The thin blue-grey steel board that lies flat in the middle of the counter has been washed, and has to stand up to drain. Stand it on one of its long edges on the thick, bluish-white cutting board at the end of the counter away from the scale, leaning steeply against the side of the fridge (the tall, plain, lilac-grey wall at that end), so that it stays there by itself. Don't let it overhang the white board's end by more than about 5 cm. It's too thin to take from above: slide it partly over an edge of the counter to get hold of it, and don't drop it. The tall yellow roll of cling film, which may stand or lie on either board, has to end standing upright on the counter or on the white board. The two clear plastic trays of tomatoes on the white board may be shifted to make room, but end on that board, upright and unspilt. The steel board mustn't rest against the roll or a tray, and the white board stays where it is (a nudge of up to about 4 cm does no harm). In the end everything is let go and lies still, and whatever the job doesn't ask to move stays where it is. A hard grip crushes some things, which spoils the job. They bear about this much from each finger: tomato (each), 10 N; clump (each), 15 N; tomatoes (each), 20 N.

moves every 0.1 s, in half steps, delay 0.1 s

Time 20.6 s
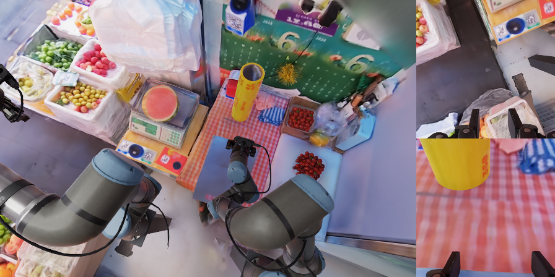C571 R548782345522570568595501469076 L342685334500600501573500431033

hold
hold
R496472495499498496464
R495444491499496492464
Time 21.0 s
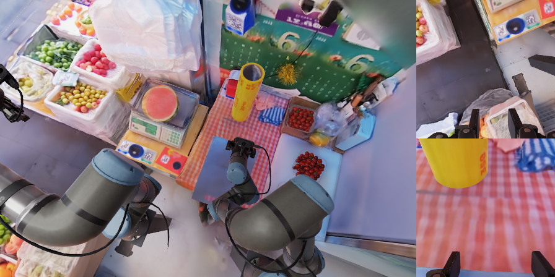C571 R548782344522571567595500468076 L342685334500600501573500431033

R474424454501488470464
R457430422504482449479
R440434393505476436493
R440434393505476436500
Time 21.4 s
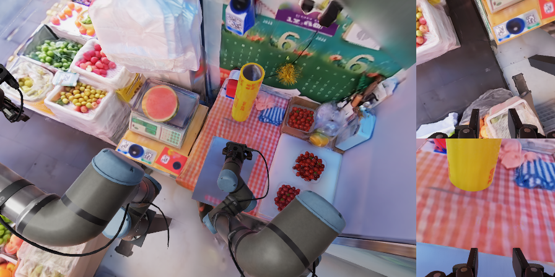C571 R542770334532564570595479476040 L342685334500600501573500431033

R436440389505474436500
R433444391505474434500
R433458397504476438500
R452472431504484460500
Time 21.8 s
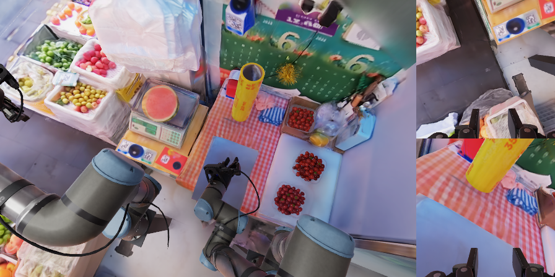C571 R531760314543546577581442489040 L342685334500600501573500431033

R453478432503484463500
R468484456503490475500
R444484432505484462500
R432490419504482454500
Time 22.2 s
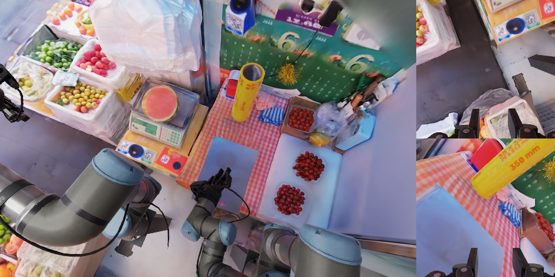C571 R523756302545534582566425495040 L342685334500600501573500431033

R405498393503476441500
R408508394503478441500
R404518393504478443500
R402520394504478443500
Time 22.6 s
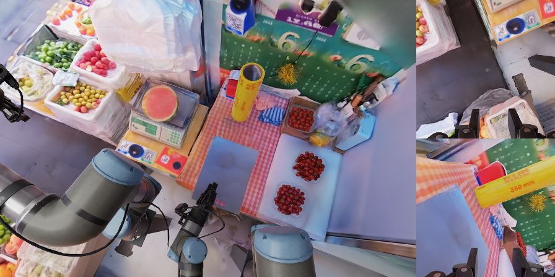C571 R508756284543517589536407500040 L342685334500600501573500431033

R413538407505480451500
R424554420503484456500
R452584448502490471500
R467602465501494480500
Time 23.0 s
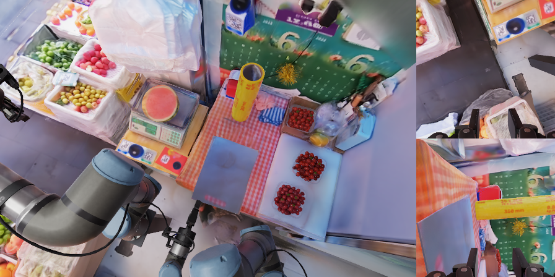C571 R492764268535503594506400501040 L342685334500600501573500431033

R489600487502496493500
R493584494
R500546500
R497520499
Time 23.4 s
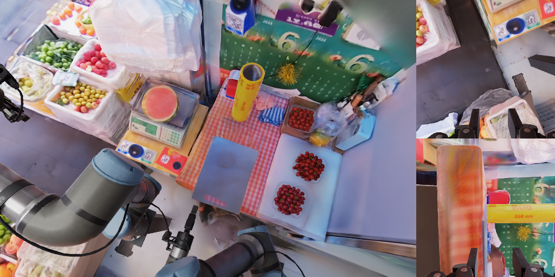C571 R490782265533500595500400500040 L342685334500600501573500431033

hold
hold
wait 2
R509500529500500500486
R520500559500502500486
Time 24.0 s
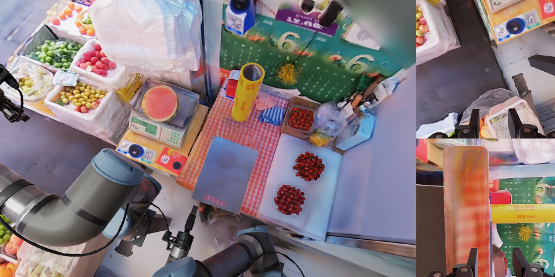C571 R490782265532500595500400500040 L342685334500600501573500431033

R528500579500502500486
R526500574
R517500545500500500474
R509498518500500500474
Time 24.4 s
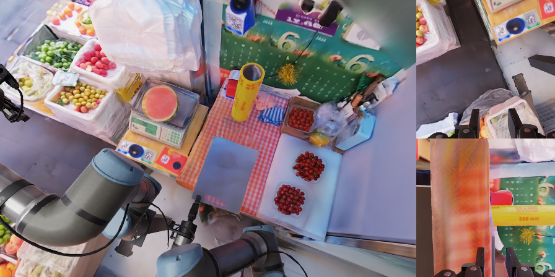C571 R494782278533500594500400500026 L342685334500600501573500431033

R500498500500500500475
R500498500500500500489
hold
hold
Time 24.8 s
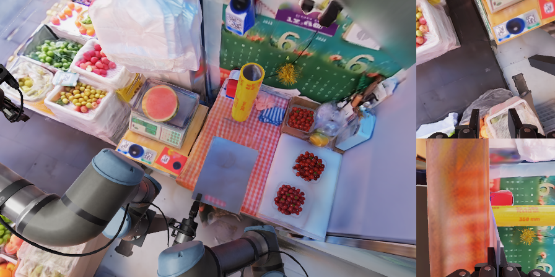C571 R494782279533500594500400500004 L342685334500600501573500431033

R503466503505502518500
R504434505511502534496
R508402510515506550496
R511396511518508553496
R515392516520512557496
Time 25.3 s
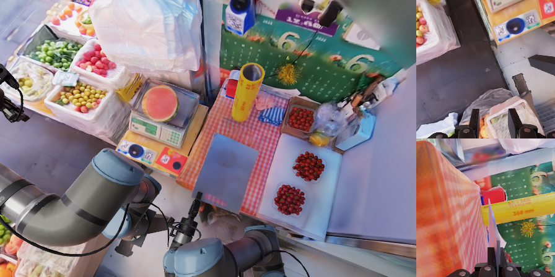C571 R495770280535501594522403493004 L342685334500600501573500431033

R519396516522514558495
R523402521523516555495
R525406520525518555495
R528416522527522554495
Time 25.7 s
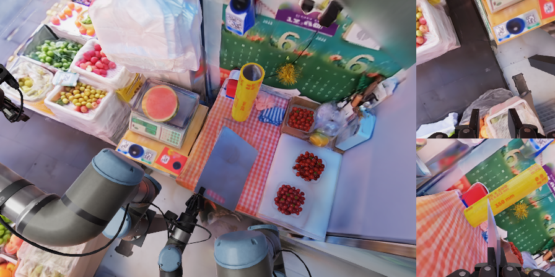C571 R499749284544502590556421474005 L342685334500600501573500431033

R529422519527524554495
R532434516530526551495
R532440511531526548495
R530452506534528545495
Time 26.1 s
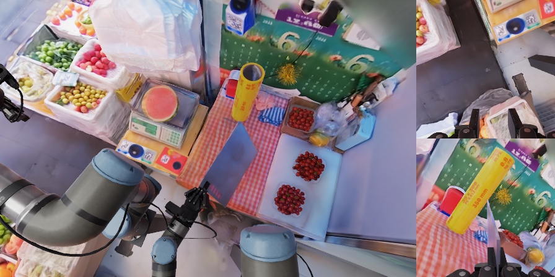C571 R504737286555502583571446455004 L342685334500600501573500431033

R529460504534528545495
R525472497537530541495
R524480495539530541495
R518488491534526534495
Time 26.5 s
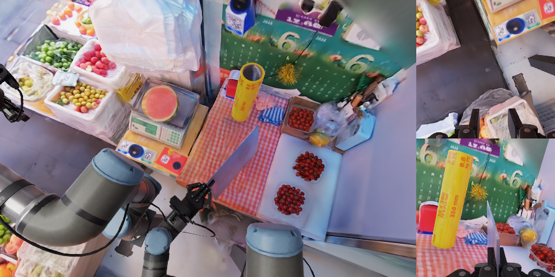C571 R509730286569502572571479433004 L342685334500600501573500431033

R514492492528522528495
R507498495514512514495
R502500499507506506495
hold
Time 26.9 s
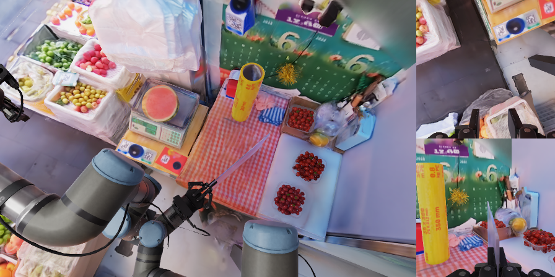C571 R511728285577503564564501423004 L342685334500600501573500431033

hold
hold
hold
R496510495503500497495
R491518493504500494496
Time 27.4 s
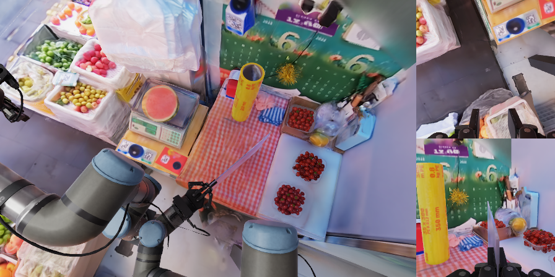C571 R511729285577502564564501423004 L342685334500600501573500431033

R493514492504500494514
R497504497501500497511
R499498498500500500512
hold
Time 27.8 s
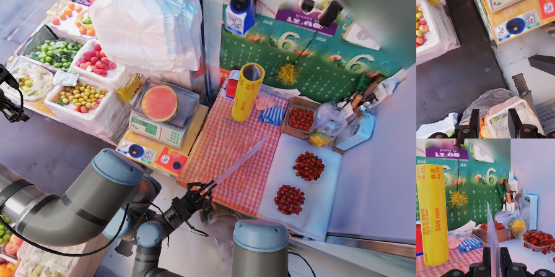C571 R510731284577499564564501423015 L342685334500600501573500431033

R500498500488500513500
R500496500478500528500
R503494501468500540500
R503494501465500543500
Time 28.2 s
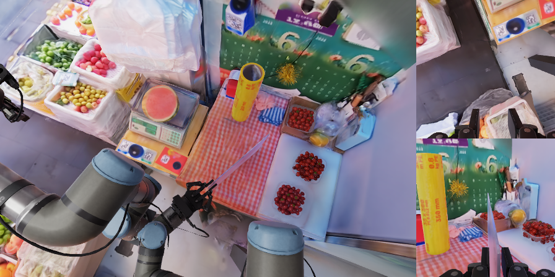C571 R510730284576513563564501423016 L342685334500600501573500431033

R504492500461498545500
R504492500461498545500
R504494500462500547500
R503496503462500547500
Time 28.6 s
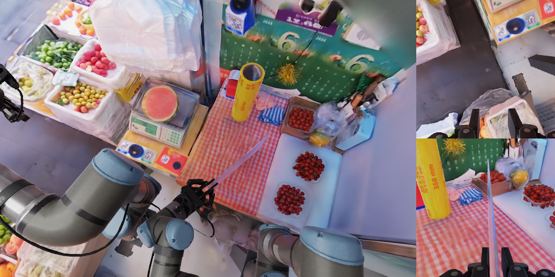C571 R510729285565552555564501423016 L342685334500600501573500431033

R503500503462500547500
R505502502461498545500
R508502503461500545500
R510502505462498547500
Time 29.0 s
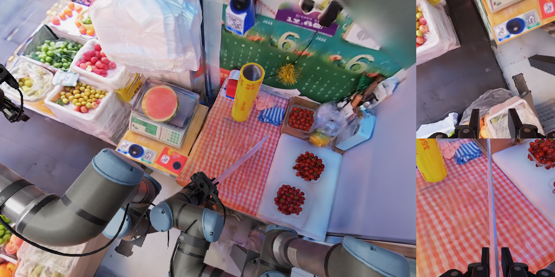C571 R511729285548578541564501423016 L342685334500600501573500431033

R527502520461500545500
R541504534463498544500
R563506553467500538500
R573508562471500537500
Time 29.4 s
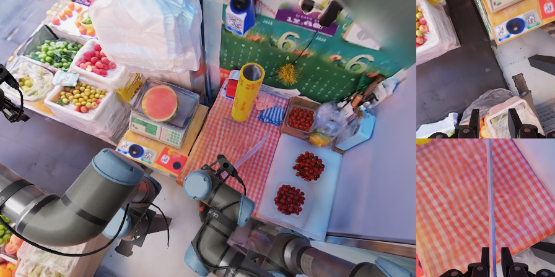C571 R518730290520597517564501423016 L342685334500600501573500431033

R582510569477500528500
R585512570480500525500
R573512562486500518500
R563508553487500516500
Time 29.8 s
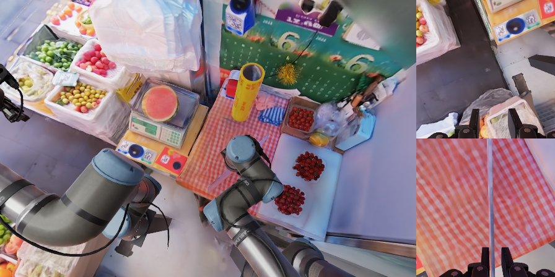C571 R531731301505600505564501423016 L342685334500600501573500431033

R532504528493500509500
R515502511
hold
hold
